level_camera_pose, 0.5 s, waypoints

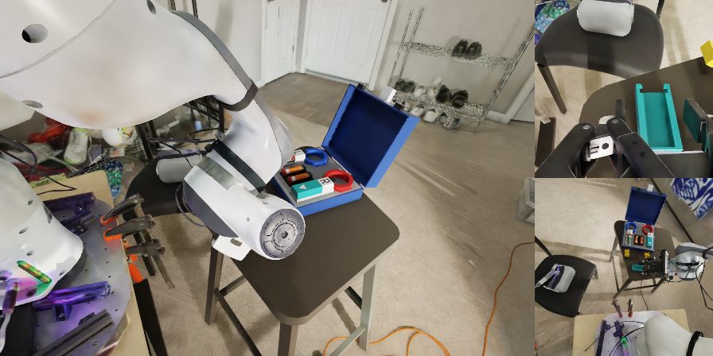R -81 468 477, -32 57 76, 92 -3 40, 56. Camera 441, 2 64 77, 100 -3 0
R480617369468557576592497540056

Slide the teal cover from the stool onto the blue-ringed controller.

R481621370469558575592499539056
